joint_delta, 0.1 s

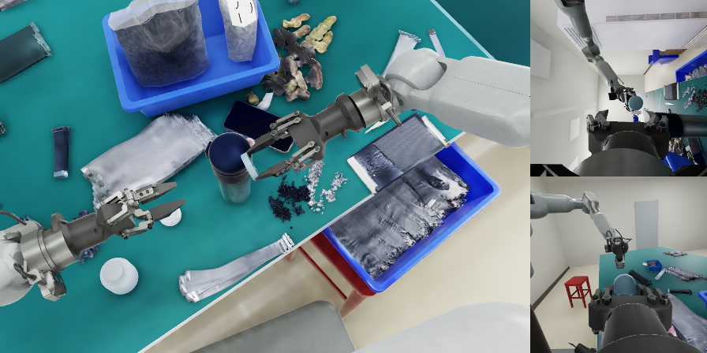R joints 30 30 -97 80 85 25 -68, 452 -109 268, -7 97 -23, 100 5 -8, 49. L joints 142 43 -65 -93 34 -26 -60, 435 31 302, 4 -100 3, 0 -3 -100, 79. Camera 118 4 1064, 36 -14 -92, -37 -93 0

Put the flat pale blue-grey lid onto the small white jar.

R462507523544533572539457 L500500500500500500500501
